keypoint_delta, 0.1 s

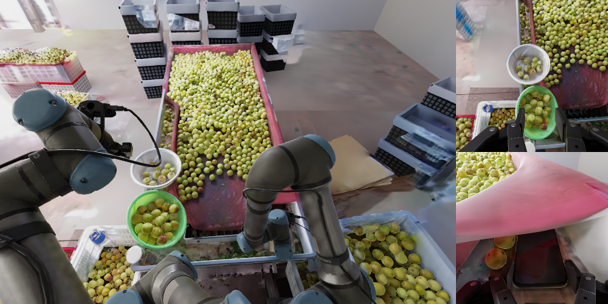R 299 1065 587, 18 44 88, 98 -1 -19, 72. L -317 506 453, 1 88 48, 100 -1 0, 45. Camera 1083, 2 73 68, 100 -2 0

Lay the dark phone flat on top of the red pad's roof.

R498485480512505495488505500 L500500500496500500505500500
